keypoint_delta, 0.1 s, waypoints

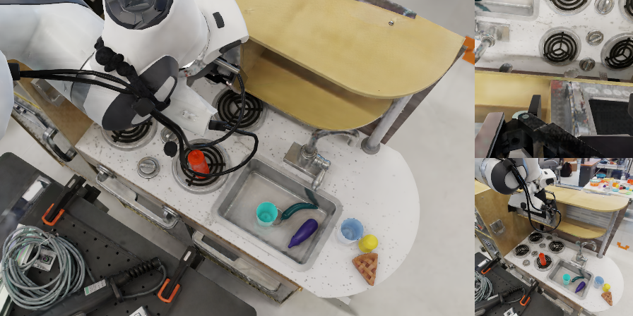R -51 722 416, 12 95 27, -91 -1 41, 88. Camera 1078, 0 94 35, 100 0 0

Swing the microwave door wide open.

R501500500501499502500500500
